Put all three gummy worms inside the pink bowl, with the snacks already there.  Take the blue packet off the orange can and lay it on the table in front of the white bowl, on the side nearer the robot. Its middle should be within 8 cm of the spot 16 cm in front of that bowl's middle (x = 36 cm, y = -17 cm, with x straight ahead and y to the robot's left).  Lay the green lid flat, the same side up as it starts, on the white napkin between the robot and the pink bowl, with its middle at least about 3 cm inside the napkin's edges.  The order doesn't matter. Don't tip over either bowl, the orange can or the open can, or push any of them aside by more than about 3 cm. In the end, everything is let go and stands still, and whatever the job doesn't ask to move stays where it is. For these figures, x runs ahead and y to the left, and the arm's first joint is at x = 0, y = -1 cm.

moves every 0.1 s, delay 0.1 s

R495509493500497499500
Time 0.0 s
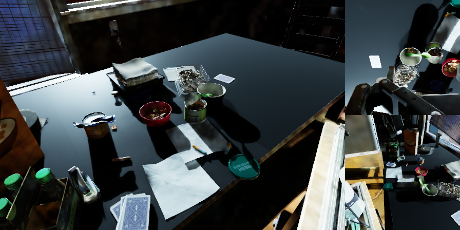C536 R566508388495597522430512430087e654464289

R489518487500493498500
R480535475499485496500
R472548466499477495500
R468559459499468494500
R467566457498461494500
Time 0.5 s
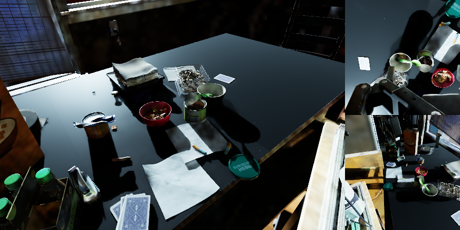C536 R560518380497598519442514420087e656464292

R468569457498456493500
R469571458497452493500
R471573459496449493500
R472574460495447493500
R475576462494446494500
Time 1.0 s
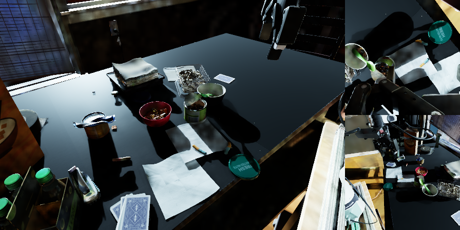C536 R549545363498599515496515401087e659461304

R476577464494445494500
R479579467494446494500
R482581470495447495500
R486583474496450495500
R489586477496453496500
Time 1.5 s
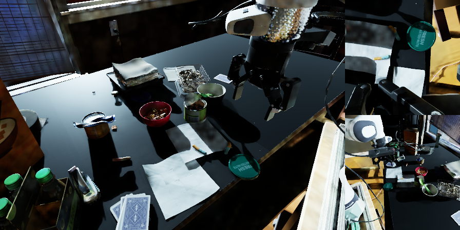C536 R542574347497600506561506421087e645451320

R494587481497458496500
R498589485497461497500
R502582491498471497500
R505576496499480498500
R505560502500489498500
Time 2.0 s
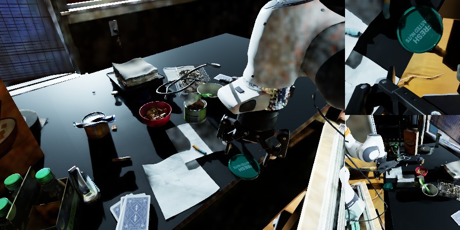C536 R542603338499600499590501457087e610446329

R504546505502493499500
R499528505502495500500
R495514505501497501500
R493504506
R492499506
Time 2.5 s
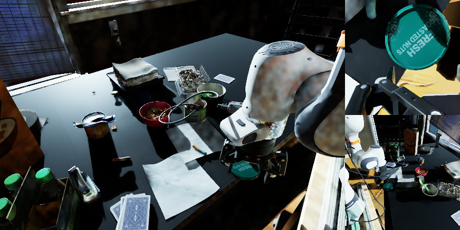C536 R545618337502600500593498464087e585451328

R492497505
R494497505
R495498504
R497498503
R499499501
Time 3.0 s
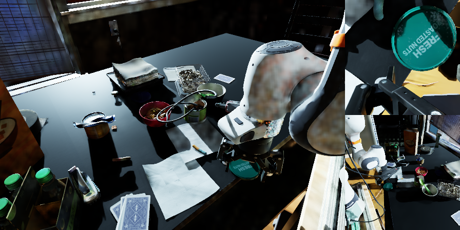C536 R543618339500600500594500465087e584451329

hold
hold
hold
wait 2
R500507499
R499514499
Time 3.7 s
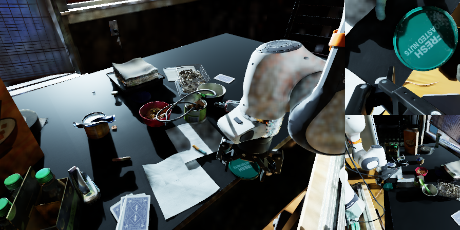C536 R543618339500600500594500465087e584451329

R500516499
R501516500
R500512500
R499509500
R498506500
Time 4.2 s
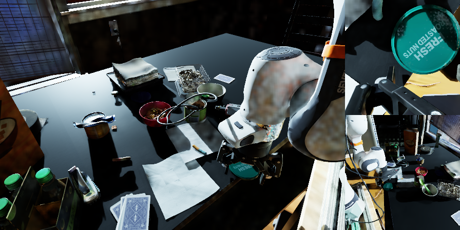C536 R543621338499600500594501465087e580453330

R498504500
R500504502
R501503505
R503503509
R505502513
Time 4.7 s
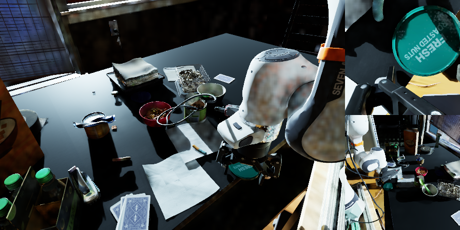C536 R543622339499600500593501465087e579454331

R505502515
R506501515
R506501512
R505501510
R504501506
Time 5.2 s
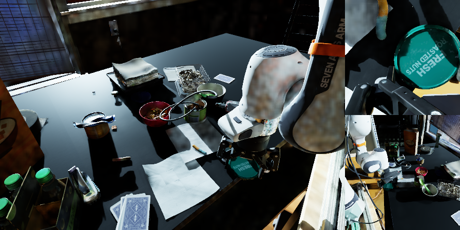C536 R545622344499600500593500464087e579454334

R504501503
R503501501
R503502501
R503502501
R503502501
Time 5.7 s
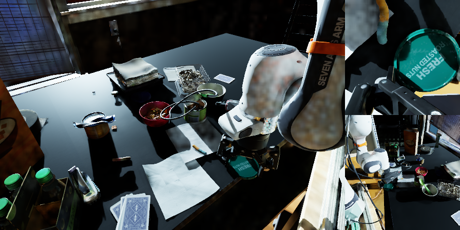C536 R545622345499600500593501464087e579454335

R503501501
R502501501
R502500500500501499487
R501499500500501500487
R501499499500501500489
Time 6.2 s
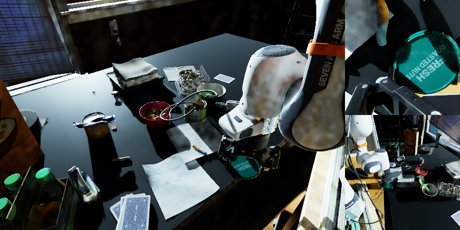C536 R545622346500600500594500465086e579455335

R501500499500501500489
R501500499500501500489
hold
hold
hold
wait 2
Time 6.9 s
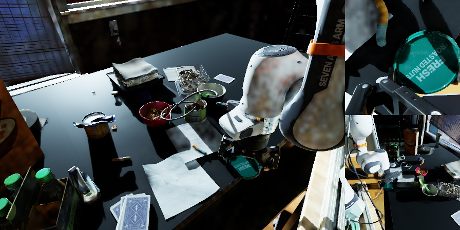C536 R545622346500600500594500465085e579454335

R499488501
R497477502
R484462514500498499490
R470450523499496500490
R453450536498493500490
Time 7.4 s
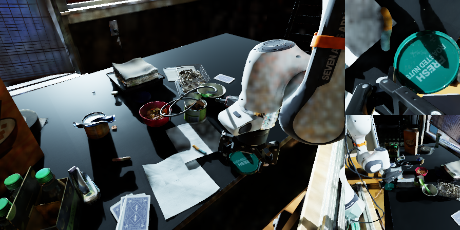C536 R544619349501600501594500466085e582453334

R442455546498490501490
R438471553498487500490
R437487557499484499490
R440507557499484498490
R441524555498484497490
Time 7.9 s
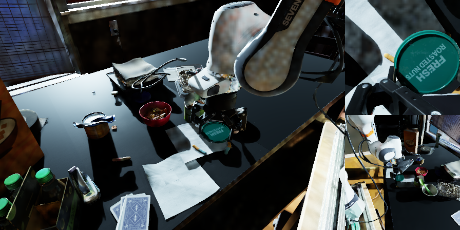C536 R525605366497600502597503476085e589450335

R451537542498487496490
R459545529497490496490
R471542515497493497490
R478536506497495498490
R483523501497496500490
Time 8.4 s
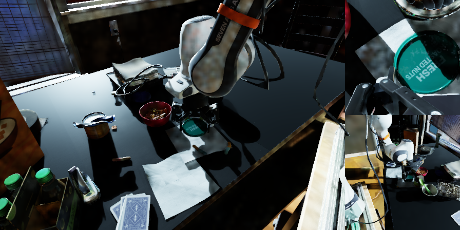C536 R513616381501600502599500487085e572460341

R485512499497497501490
R486505499498497502490
R487501499498497502490
R488501499498497503490
R489502498498498502490
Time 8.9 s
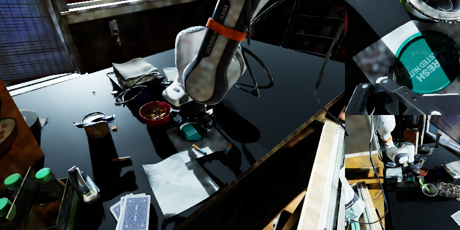C536 R511621381502600502599498488085e567463343

R489502498498498502490
R489502498498498502490
R489502498498498502490
R489502498498498502490
R489502498498498502490
R491501499499498502490
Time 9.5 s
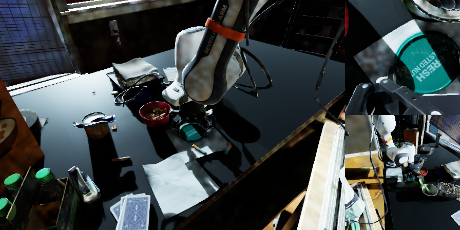C536 R510621381501600501599499488085e567464344

R494501500
R497501500
hold
hold
hold
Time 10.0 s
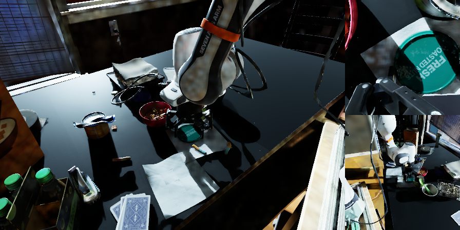C536 R508621381500600500599500490085e566464344

hold
R501499500500500500514
hold
hold
hold
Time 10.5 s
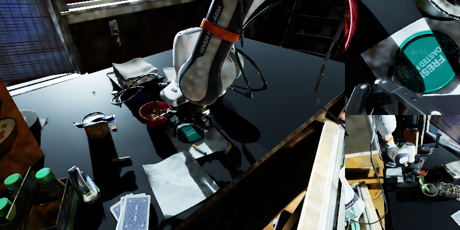C536 R508622381500600500599500490088e567464344

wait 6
R505489497
R509479495
R527469486500508500482
R545462477500515499482
R564465467500525499460
R574470459500532499470
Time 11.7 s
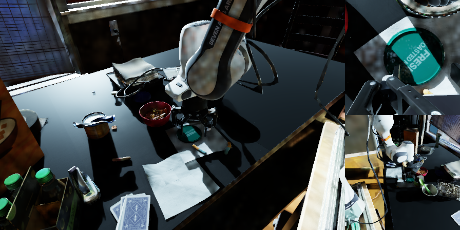C536 R514616379500600500598500482070e572460342

R570482459500530500478
R563493462500526500488
R545503472500518501500
R529510482501511501500
R513508490501507501500
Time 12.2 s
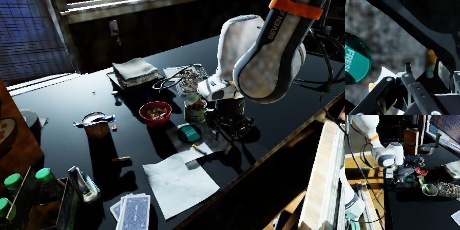C536 R537613367501600499589499454044e586452337

R504505495501504500500
R500502498500503500500
R499502500500503500500
R499501500500503500500
R499501500500503500500
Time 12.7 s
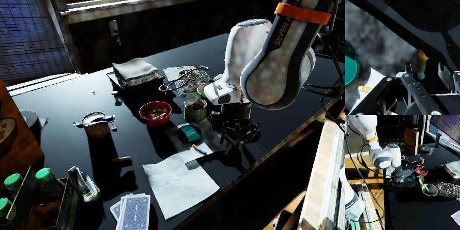C536 R539615365500600499588500452044e586452336

hold
hold
hold
hold
hold
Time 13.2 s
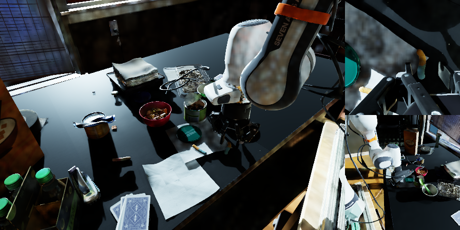C536 R539615365500600500587500450044e585452336

hold
hold
R498505498500502500500
R496511495501505500500
R497513495501504500500
R498513497
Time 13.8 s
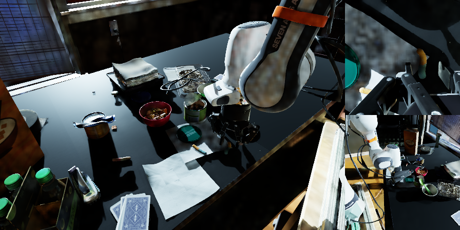C536 R538616364500600500585500447044e584452337

R499510500
R499505502
R499502502
hold
hold
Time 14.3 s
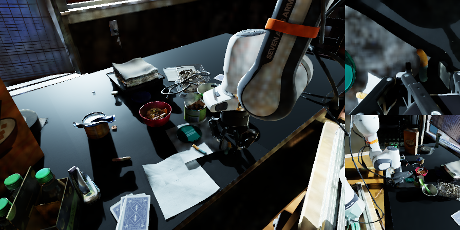C536 R538619364500600500584500446044e580454337

hold
R500499500500500500460
R500499500500500500460
R500499500500500500460
R500499500500500500470
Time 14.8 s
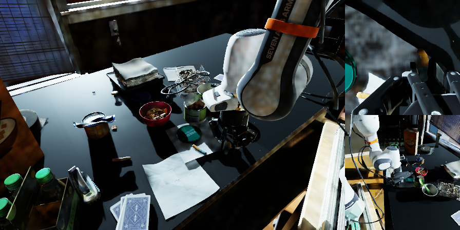C536 R538619364500600500584500446025e580454337

R500499500500500500480
R500499500500500500488
R500499500499500500489
R500499500499500500489
R501499500499500500489
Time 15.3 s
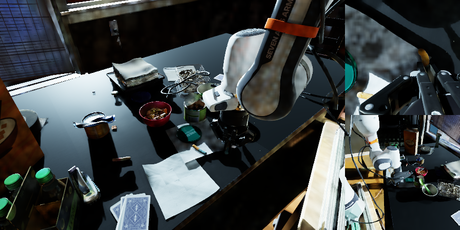C536 R538619364500600500584500446011e580454337

hold
hold
hold
hold
hold
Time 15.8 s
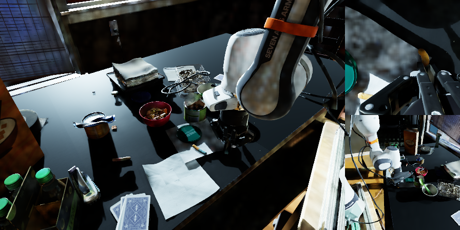C536 R538619364500600500584500445010e580454338

hold
hold
hold
hold
hold
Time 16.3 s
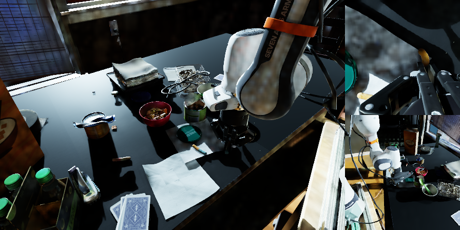C536 R538619364500600500584500446010e580454338

hold
hold
hold
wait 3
R494490504
R487479508
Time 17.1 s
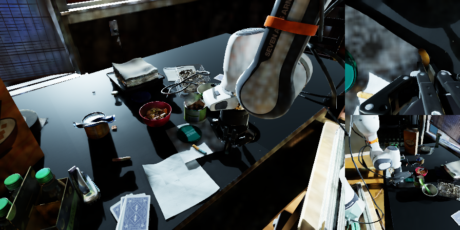C536 R538618364500600499584500446010e581454338

R468466521
R451457531
R437456539
R430460544
R427469548502502499490
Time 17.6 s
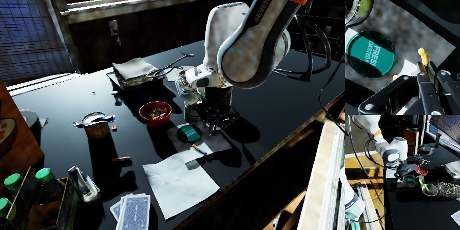C536 R524605373498600498585500447010e587451337

R426478551503502497490
R425490554503502496490
R423501557503502496490
R421516557503502495490
R419528555502502496490
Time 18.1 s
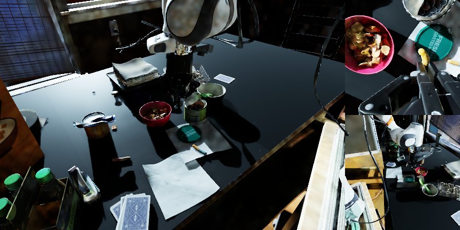C536 R497591389496600498585502447010e579455340

R431544545502501496490
R443555535501501496490
R462557521501501497490
R474552512
R484537506
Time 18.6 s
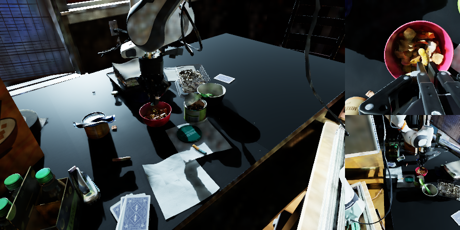C536 R479601403499600499585500447010e562469348

R487524503
R489515502
R491512501
R493513500
R494514499
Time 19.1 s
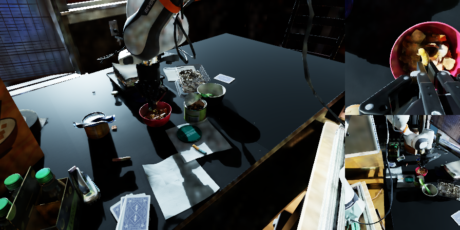C536 R476605404500600499585500447010e558474349

R495513499
R495511501
R495507502
R497502502
R498499501
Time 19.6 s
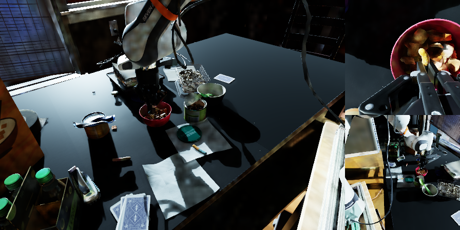C536 R475609404500600499585499447010e557476350

R500497500
R501497500
R501498499
R502498499
R502498499
R502498499
R502498499
R502498499
R502498499
R502498499500500499518
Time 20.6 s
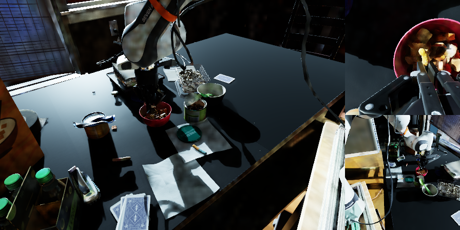C536 R474609404500600500584500446010e556476350

R502499499500500499518
R500487493500500499517
R497476486500500499508
R488468462499511499505
R482464439499521499505
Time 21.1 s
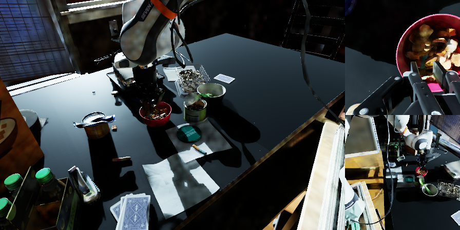C536 R472605403499600501583502445028e557475348

R477473420498534498512
R476484411499542498508
R477505412499547497508
R477521417499549497500
R482539436498542498500
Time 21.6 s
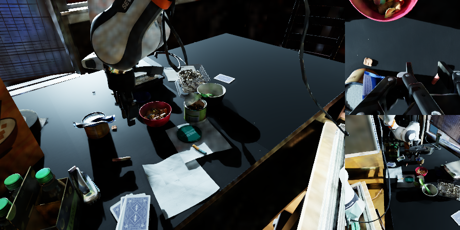C536 R461597371498600501550502413042e557471335

R484553455499535499500
R487554480500523499500
R490551497500513500500
R490534506500507500500
R489520508500504501500
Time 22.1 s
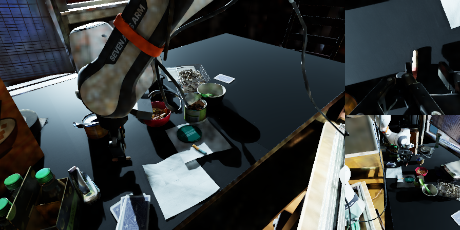C536 R459612354501600500518500402043e551476327

R489509506
R490504505
R491504504
R493505504
R494506504
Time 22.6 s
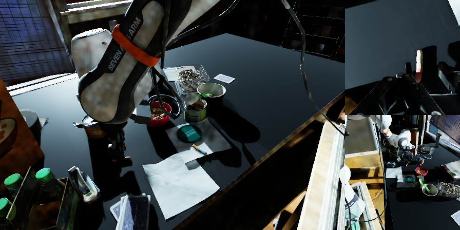C536 R457614355500600501516501401043e549479327

R496506503
R498505502
R499503500
hold
hold
